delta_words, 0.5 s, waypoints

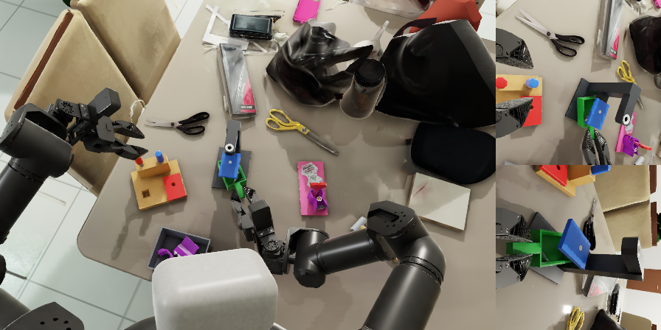R -7 1119 439, -33 42 85, 93 -1 36, 16. L -261 980 515, 58 79 20, 32 1 -95, 39. Camera 1164, 1 91 42, 100 -1 0

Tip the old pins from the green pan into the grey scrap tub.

R right 10 up 5 near 30 tipaway 0 close 16 L up 1 tipleft 1 open 1
